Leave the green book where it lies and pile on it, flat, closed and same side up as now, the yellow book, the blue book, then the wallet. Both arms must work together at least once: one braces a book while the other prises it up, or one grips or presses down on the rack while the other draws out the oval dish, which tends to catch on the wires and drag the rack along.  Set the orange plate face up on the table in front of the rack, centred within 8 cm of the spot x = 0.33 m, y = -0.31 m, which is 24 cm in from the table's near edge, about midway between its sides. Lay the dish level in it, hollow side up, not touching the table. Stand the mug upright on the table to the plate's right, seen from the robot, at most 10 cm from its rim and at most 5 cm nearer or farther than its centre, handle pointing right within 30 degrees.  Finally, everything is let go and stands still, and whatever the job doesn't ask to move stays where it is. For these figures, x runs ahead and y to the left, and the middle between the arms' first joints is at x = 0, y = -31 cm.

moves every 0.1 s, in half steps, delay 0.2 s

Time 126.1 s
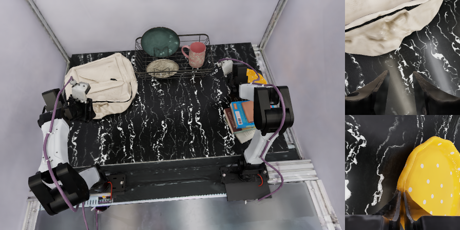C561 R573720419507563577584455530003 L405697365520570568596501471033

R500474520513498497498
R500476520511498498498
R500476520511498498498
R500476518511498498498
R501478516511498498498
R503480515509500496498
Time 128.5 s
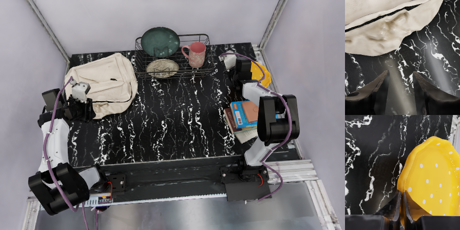C561 R571702418506554584582450527003 L405697365520570568596501471033

R377526366479482492498
R382560361471488492498
R385570367471492490498
R385562378476494489498
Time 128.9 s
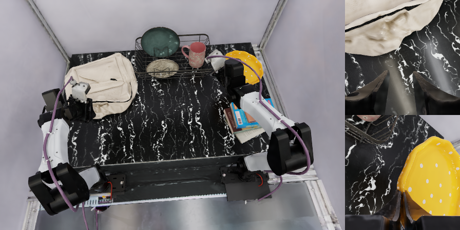C561 R550684403494545589577445533003 L405697365520570568596501471033

R387556388482498488498
R390554393484500487498
R390552403487502485498
R387548415489502483498
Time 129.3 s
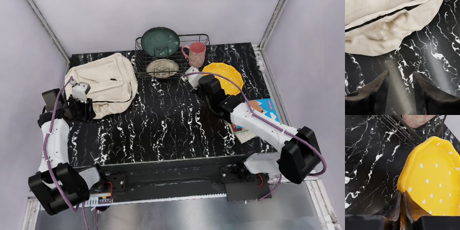C561 R524686383482549585570445546003 L405697365520570568596501471033

R380546430494502482498
R379546436496502481498
R378556450498500479498
R380566460501500476498
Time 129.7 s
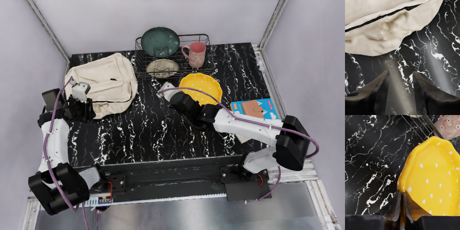C561 R502688372476550583566445552003 L405697365520570568596501471033

R394596478501498474498
R404618490505496475498
R437646499505496477498
R463658502506494479498
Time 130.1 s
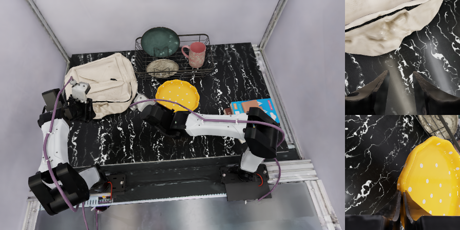C561 R479695366471550581560443556003 L405697365520570568596501471033

R487640501506496481498
R507626497506498481498
R518610494502500480498
R522598490502502480498
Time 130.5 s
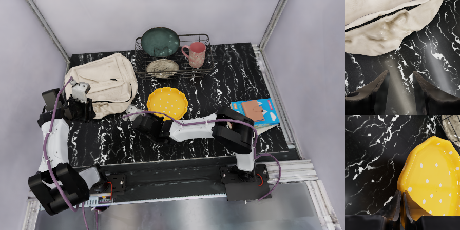C561 R470712368469549581557441557003 L405697365520570568596501471033

R527592489500502480498
R531592488499502477498
R536582485499502475498
R538574485499504473498
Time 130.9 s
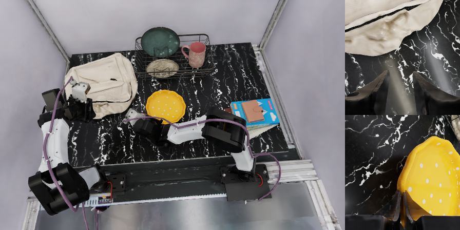C561 R468718368467547582558441557003 L405697365520570568596501471033

R540566484498504473498
R540562484498504473498
R540562484498504473520
R540562484498504473520
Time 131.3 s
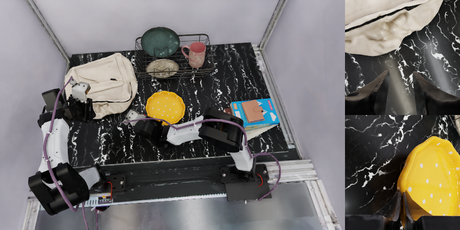C561 R467720368467547582558442557003 L405697365520570568596501471033

R538562483497502475517
R533556487494502480500
R528540494493502486500
R515522497493500492500
